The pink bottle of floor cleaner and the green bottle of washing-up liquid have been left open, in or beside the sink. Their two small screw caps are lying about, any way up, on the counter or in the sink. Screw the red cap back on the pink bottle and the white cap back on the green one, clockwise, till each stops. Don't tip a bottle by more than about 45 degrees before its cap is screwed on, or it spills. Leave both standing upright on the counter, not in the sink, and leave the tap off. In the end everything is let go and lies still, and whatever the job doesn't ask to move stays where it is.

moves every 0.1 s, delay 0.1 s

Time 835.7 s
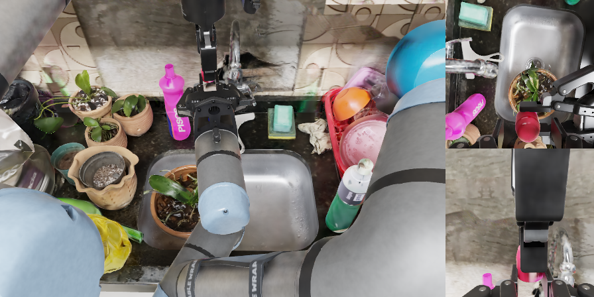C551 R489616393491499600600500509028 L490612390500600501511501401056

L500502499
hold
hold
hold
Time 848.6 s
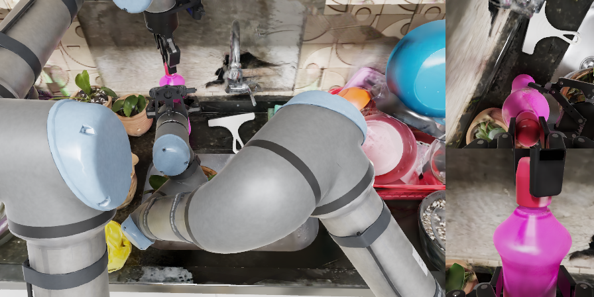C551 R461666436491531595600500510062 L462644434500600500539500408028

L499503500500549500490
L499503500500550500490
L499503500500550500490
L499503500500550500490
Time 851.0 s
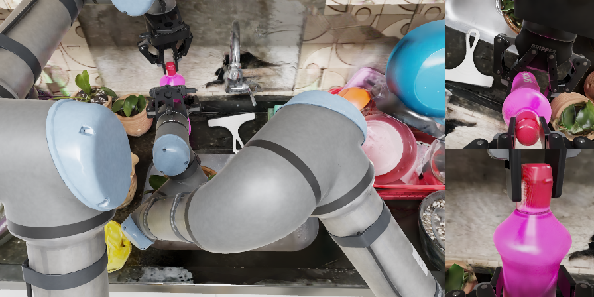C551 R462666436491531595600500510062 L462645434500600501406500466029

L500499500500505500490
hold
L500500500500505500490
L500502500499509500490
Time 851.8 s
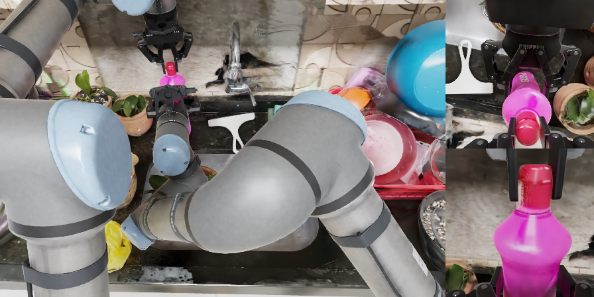C551 R462666436491531595600500510062 L462645434500600500401500486029

L500504499500547500490
L500504500500548500490
L500504499500549500490
L500504499500549500490
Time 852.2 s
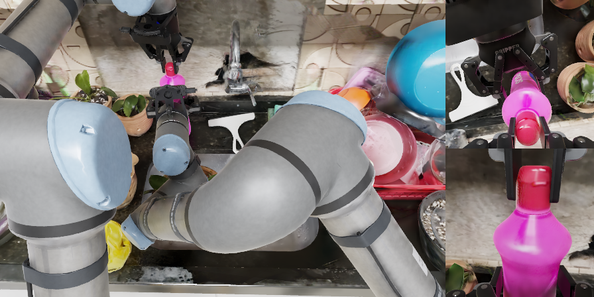C551 R462666436491531595600500510062 L462645434500600500403500524029

L500503499500549500490
L500503499499549500490
L500503499499549501490
L500503499499549501490
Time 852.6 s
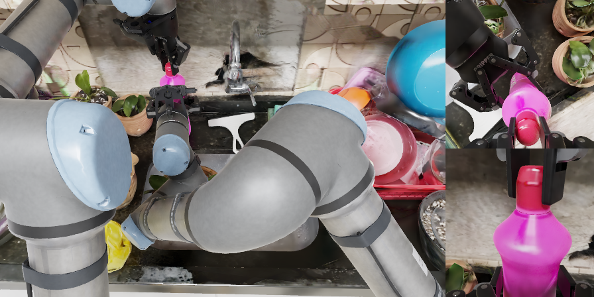C551 R462666436491531595600500510062 L462645434500600501421500561029

L500504499499550501490
L500504500500550500490
L500500500500500500490
L500500500500500500490
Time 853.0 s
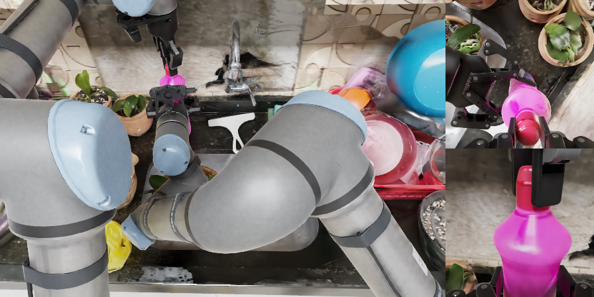C551 R462666436491531595600500510062 L462645434500600501455500590029

L500499500500490500490
L500498499500491500490
L500497499500495500490
L500497499
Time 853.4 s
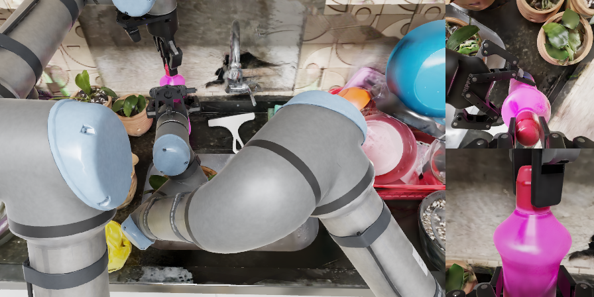C551 R462666436491531595600500510062 L462645434500600501450500586028

L500498499
hold
L500500500
hold
L500500500500509500490
L500500500500520500490
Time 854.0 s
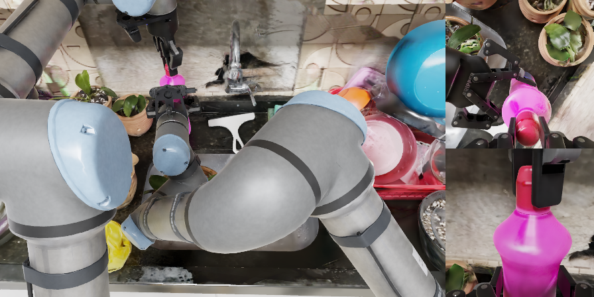C551 R462666436491531595600500510062 L462645434500600500449500586028

L500500500500519500490
L500500500500515500490
L500500500500509500490
L500500500500505500490
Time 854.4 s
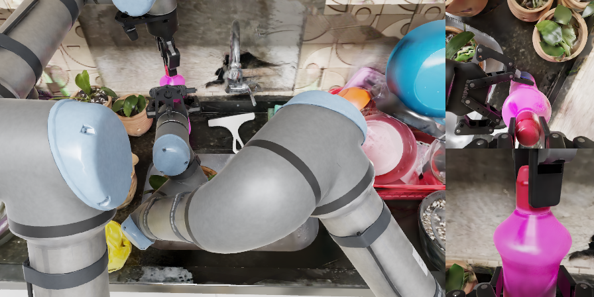C551 R462666436491531595600500510062 L462645434500600500461500592029

hold
hold
hold
hold
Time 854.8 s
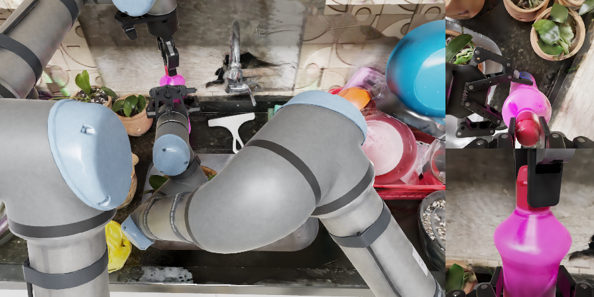C551 R462666436491531595600500510062 L462645434500600500464500593029

hold
L500500500500501500521
L500500500500502500521
L500500500500502500521
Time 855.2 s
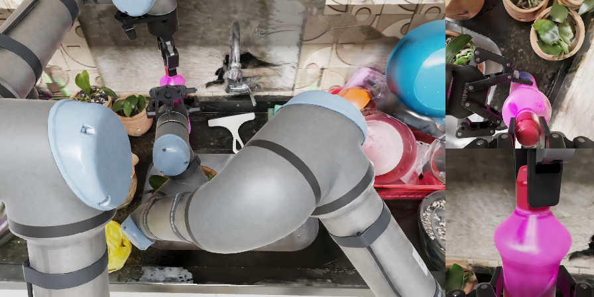C551 R462666436491531595600500510062 L462645434500600500464500593029

L500500500500501500521
L500492500500500500540
L500484500500500500540
L499468497500500500537
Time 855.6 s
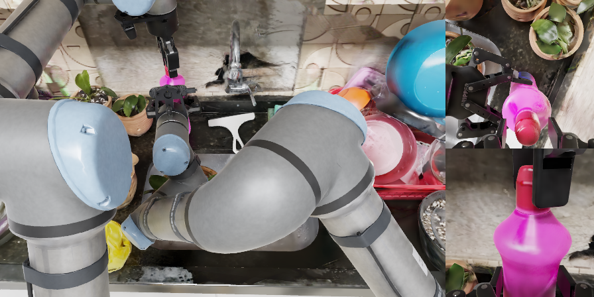C551 R462666436491531595600500510062 L462645434500600500466500594050

L498454495500500500537
L496454491500500500528
L494457489500500500514
L495470491
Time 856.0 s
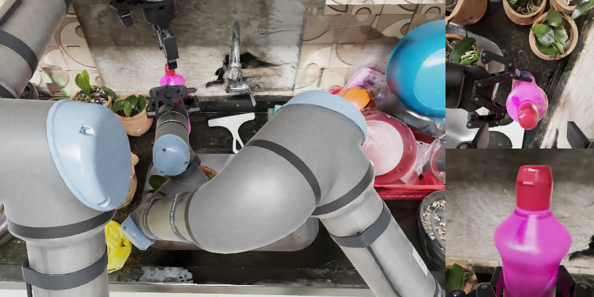C551 R462666436491531595600500510062 L462634432500600500466500594086

L496481493
L498490496
L499495498
L499498499
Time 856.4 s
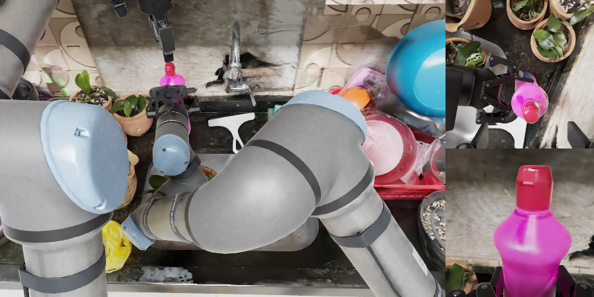C551 R462666436491531595600500510062 L461630431500600500466500594086

hold
hold
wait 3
R500500500500500500525
R500500499500500500525
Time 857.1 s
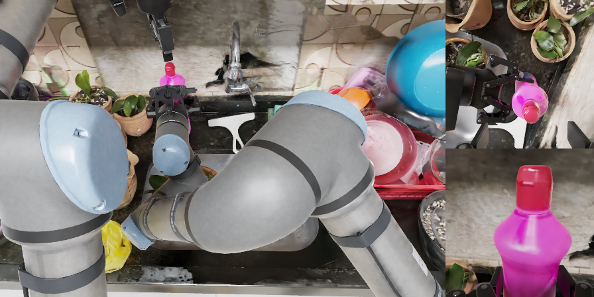C551 R462666436491531595600500510062 L461630431500600500466500594086

R500500499500500500525
R500500499500500500525
R500495492500500499525
R501490486500500499511
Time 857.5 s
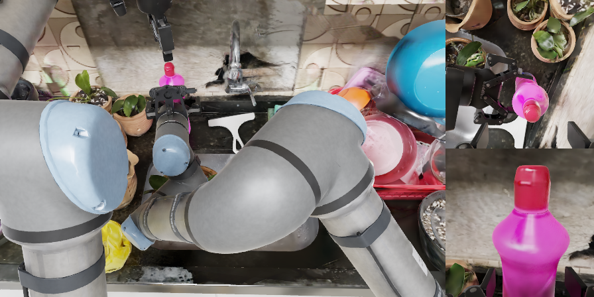C551 R462666436491531595600500510082 L461630431500600500466500594086

R503480470
R504472457
R505471455
R504472457
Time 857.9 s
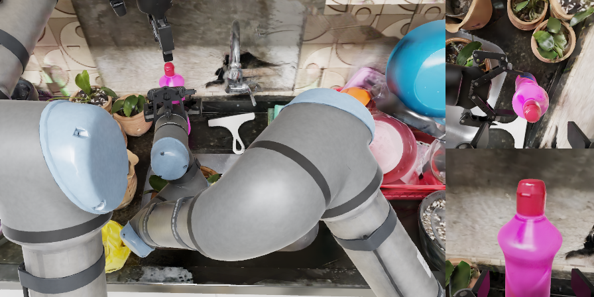C551 R462662430491531595600500510087 L461630431500600500466500594086

R504480470
R502487481
R501493490
R501497495
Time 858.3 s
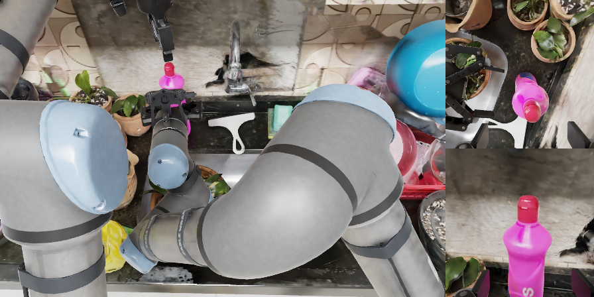C551 R463657421491531595600500510087 L461630431500600500466500594086

R500499498
hold
hold
hold
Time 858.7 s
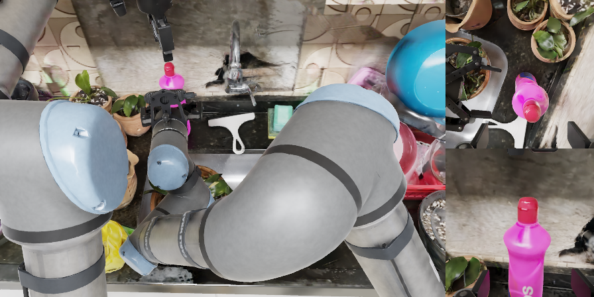C551 R463656421491531595600500510087 L461630431500600500466500594086

hold
hold
hold
hold
